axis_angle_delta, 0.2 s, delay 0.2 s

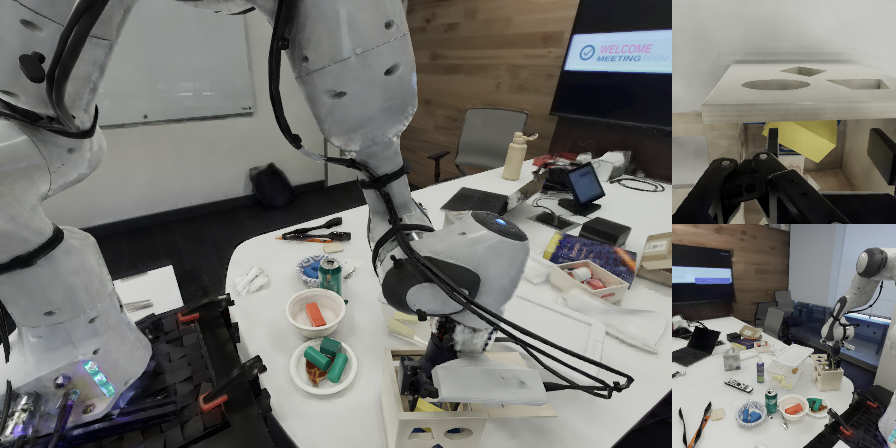R 451 -282 116, -8 4 -100, -86 50 9, 67. Camera 133 -493 636, 46 76 -46, 85 -52 0

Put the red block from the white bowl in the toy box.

position: -0.9 3.4 6.7; rotation: 0.12 0.27 0.96 0.6; gripper: 5.0
